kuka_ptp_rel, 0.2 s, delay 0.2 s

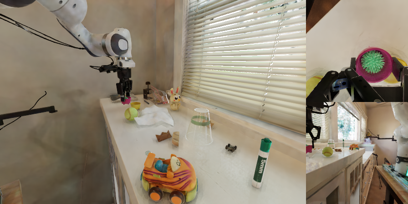R joints 2 22 20 -96 -9 117 85, 620 218 73, -1 0 -100, 86 50 0, 59. Camera 185 -462 281, 66 70 -28, 73 -69 -1

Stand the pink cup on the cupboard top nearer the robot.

PTP_REL {A1 0.00, A2 -0.11, A3 -0.02, A4 -1.61, A5 -0.06, A6 1.46, A7 0.19}
GRIP(19.1)
